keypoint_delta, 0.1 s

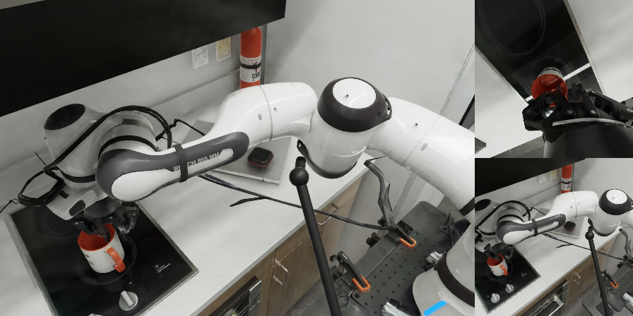R -284 658 449, 0 100 0, 98 0 19, 29. Camera 741, 0 67 74, 100 0 0

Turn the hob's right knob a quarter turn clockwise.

R500481500496500499504501501
